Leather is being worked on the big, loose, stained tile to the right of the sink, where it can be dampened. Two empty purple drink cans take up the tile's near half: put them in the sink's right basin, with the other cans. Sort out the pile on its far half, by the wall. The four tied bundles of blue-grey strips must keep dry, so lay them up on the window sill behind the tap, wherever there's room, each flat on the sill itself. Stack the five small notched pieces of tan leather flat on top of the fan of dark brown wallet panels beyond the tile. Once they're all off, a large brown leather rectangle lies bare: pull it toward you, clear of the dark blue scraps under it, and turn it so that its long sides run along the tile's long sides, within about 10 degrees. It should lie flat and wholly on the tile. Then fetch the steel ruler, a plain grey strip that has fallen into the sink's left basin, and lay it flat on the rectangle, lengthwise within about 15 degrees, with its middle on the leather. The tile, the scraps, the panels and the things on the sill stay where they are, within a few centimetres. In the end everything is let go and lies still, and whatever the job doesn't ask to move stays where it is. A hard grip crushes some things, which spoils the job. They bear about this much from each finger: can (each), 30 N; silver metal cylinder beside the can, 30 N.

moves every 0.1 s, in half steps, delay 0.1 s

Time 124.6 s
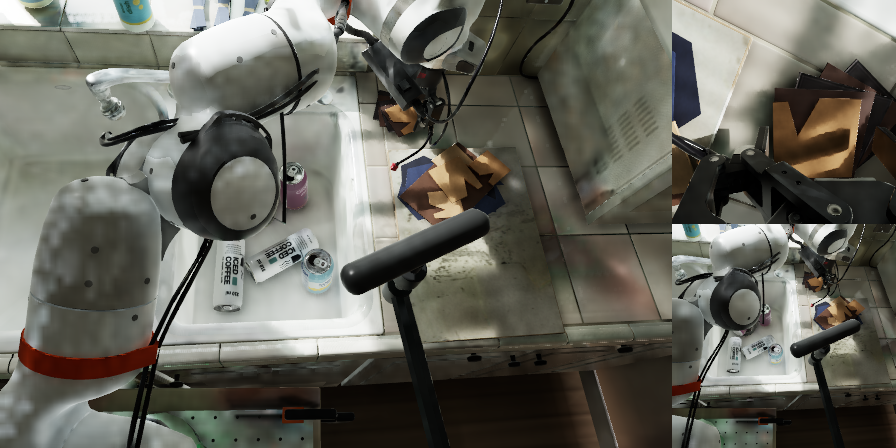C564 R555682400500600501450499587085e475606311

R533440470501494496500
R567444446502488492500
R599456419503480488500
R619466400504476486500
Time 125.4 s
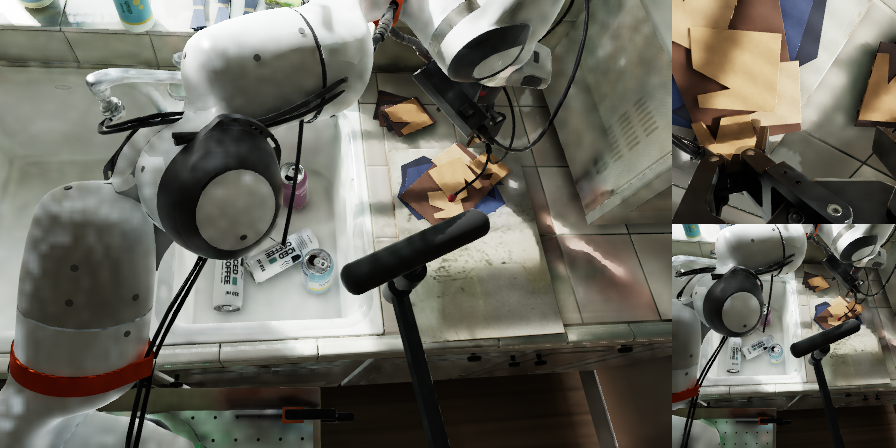C564 R577668382506600507441498581085e478596305

R577480438501480488500
R570482447499480487500
R557490459499482489500
R546496467498486491500
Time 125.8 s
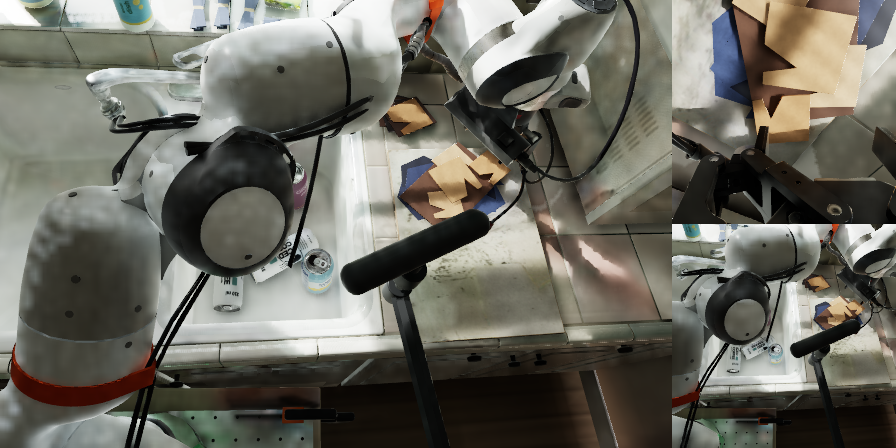C564 R588666372509599510436498577085e481594301

R534504482498488493500
R523510492498490493500
R517508498497492495500
R514506502497492495500
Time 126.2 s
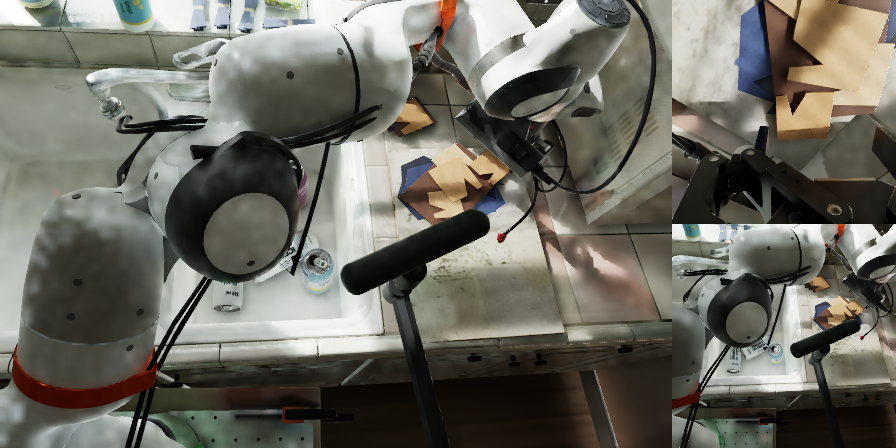C564 R592666369511599511434499575085e482593300

R512504503497492495500
R512502503497492495500
R512502503497492495500
R512502503497492495500
R512502501497494495500
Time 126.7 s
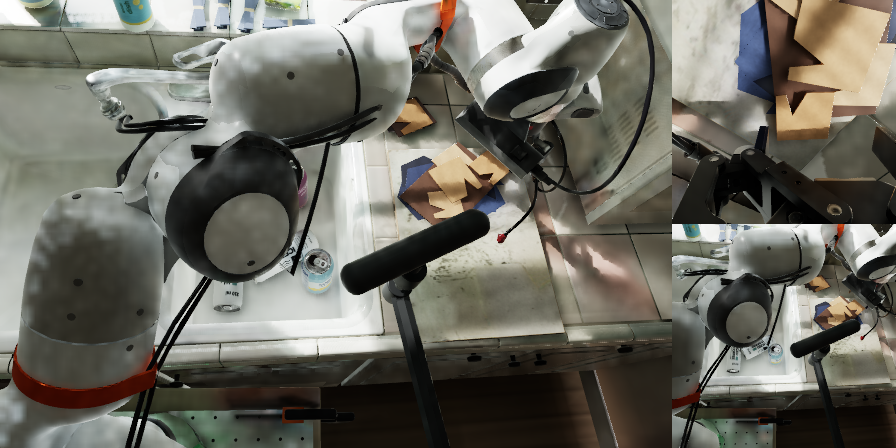C564 R592666369511599511433499574085e482593300

R511502499
R509500498
R507498498
R504496501
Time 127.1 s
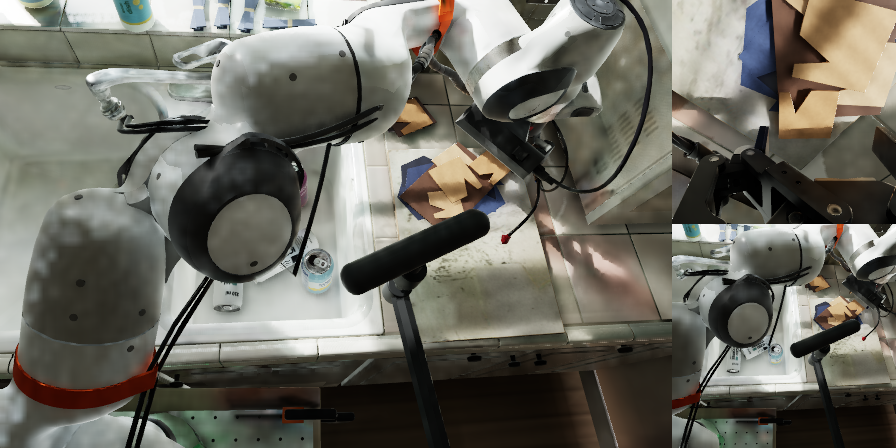C564 R593667369513599510432501573085e482594300

R501496502
R501496504
hold
hold
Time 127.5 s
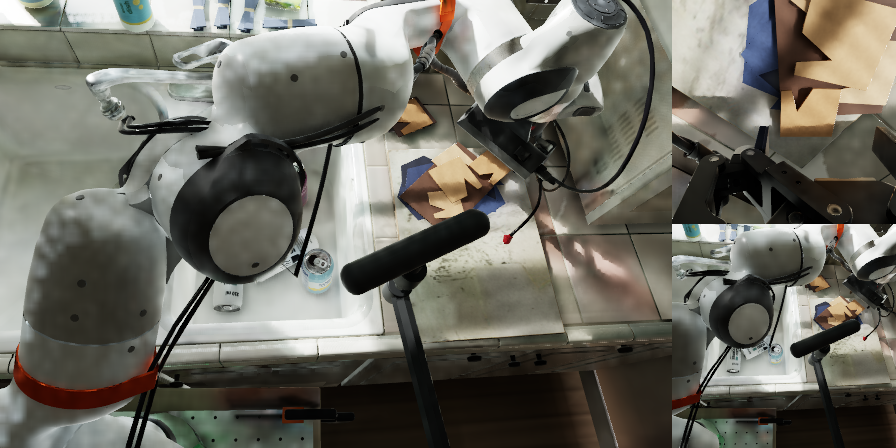C564 R593667369513599510431502573085e482594300

hold
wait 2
R503508503500500500491
R511512507500500500491
R517530513501500498491
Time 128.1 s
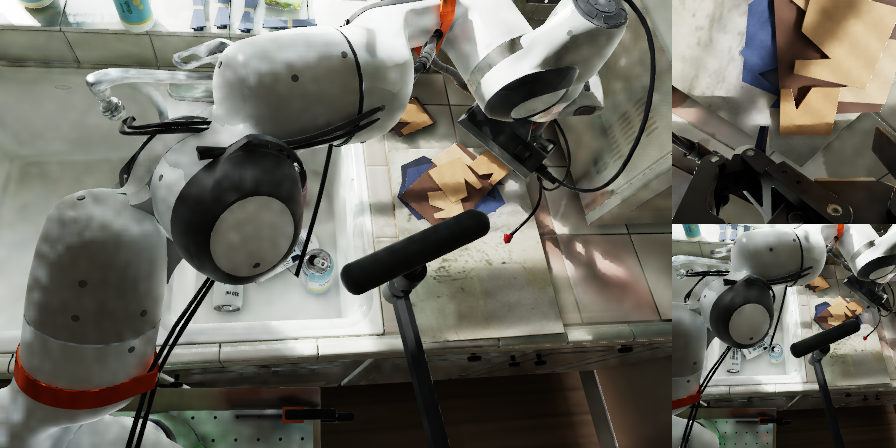C564 R593667369513599510431501573080e483594300

R526546518501502496500
R528558518
R528564520
R523560521
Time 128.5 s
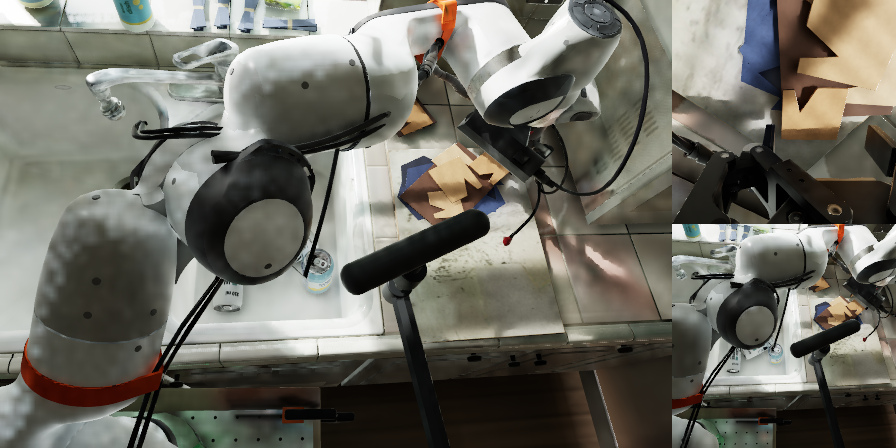C564 R595672370513599510431502572075e485597301

R519552520
R517542521505502497500
R513534520507502498500
R511524520507502498500
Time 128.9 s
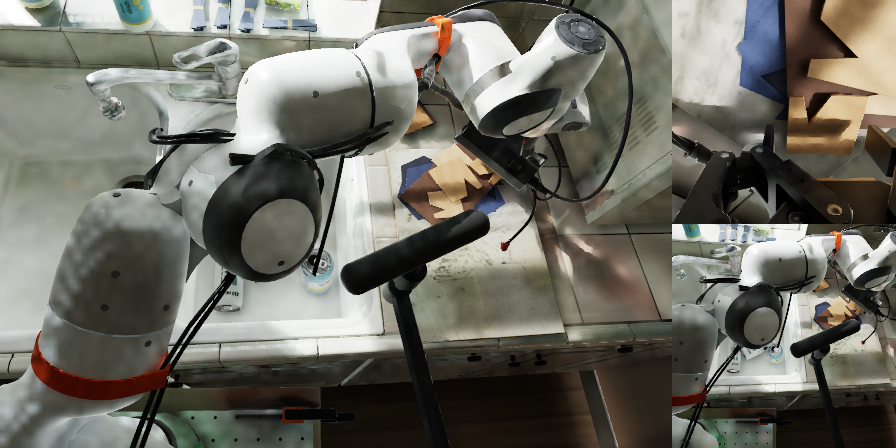C564 R597679370514599508431504572075e486601303

R509520519509502498500
R507512519508502500500
R506510516508502500500
R506508516508502500500
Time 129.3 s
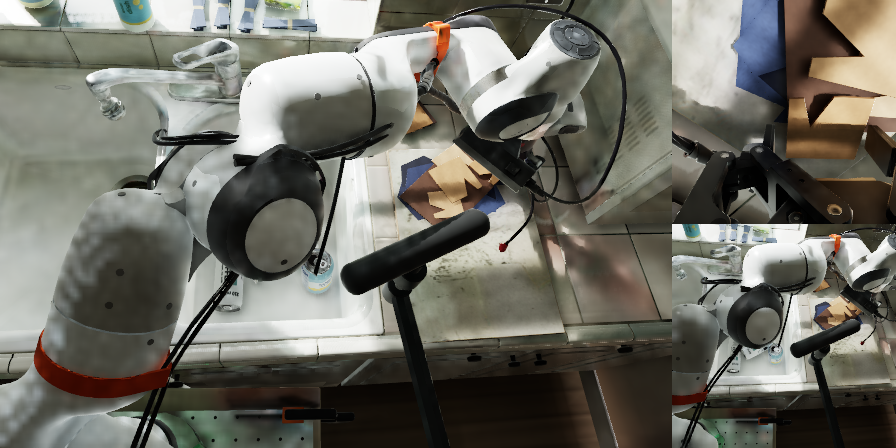C564 R598681371515599508431505572075e487602303

R506506516506502500500
R504506516506502500500
R504508516506502500500
R505508512
R507506506
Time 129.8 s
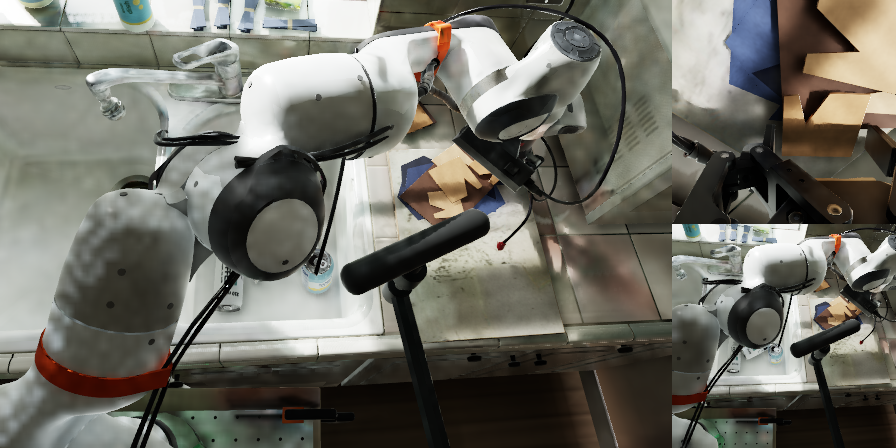C564 R598682372514598510431502573075e487602303

R506502502
R504498499
R503496497
hold
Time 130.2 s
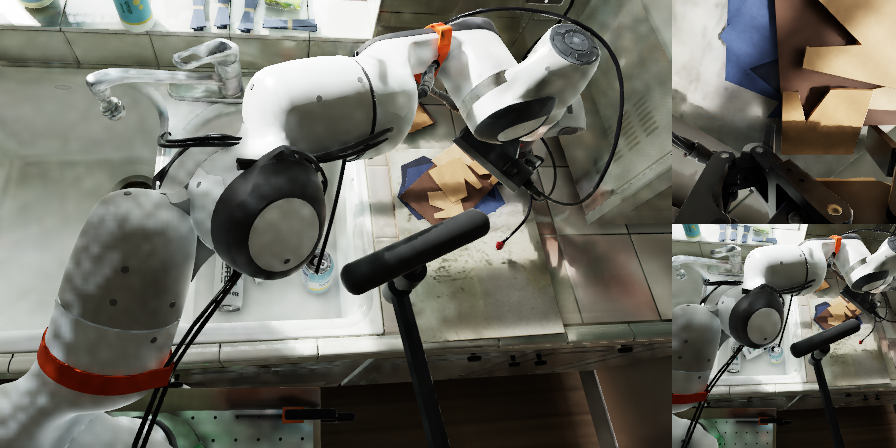C564 R599683373515598511432502573075e487603304

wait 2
R496500499
R496500499
R496500499
R496500499
R496500499
